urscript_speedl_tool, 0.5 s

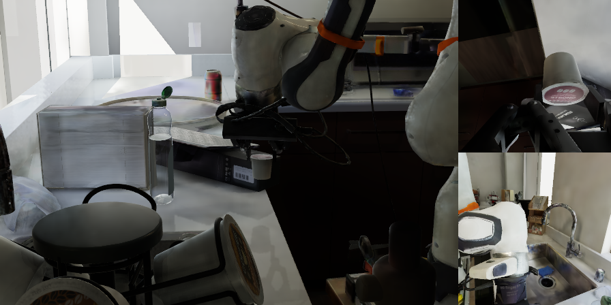R 68 357 1234, 7 85 52, -99 -1 15, 49. Camera 463, 0 27 96, 100 0 0

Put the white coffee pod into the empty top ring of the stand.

speedl(in_tool([0.100, -0.012, -0.061, -0.01, 0.17, -0.02]), a=5)
rq_move(229)
